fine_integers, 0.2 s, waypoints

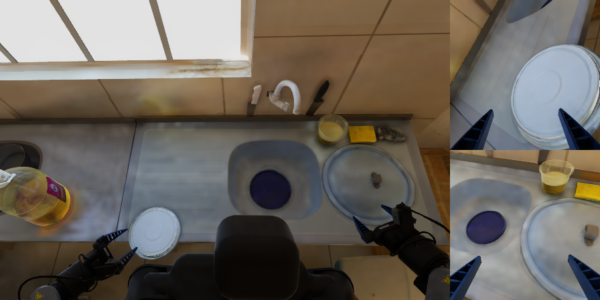R 241 -413 305, 75 32 -58, 36 -93 -3, 101. L 165 377 214, 69 -59 -42, -69 -37 -62, 72. Camera -1 0 1213, 46 5 -89, 2 -100 -4
24096,-41280,30480,-25841,-4622,-13262,10100,16458,37664,21423,-19549,17473,-16812,7201

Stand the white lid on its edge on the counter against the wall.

24096,-41280,30480,-25841,-4622,-13262,10100,13446,38973,21384,-16766,18250,-16105,7161
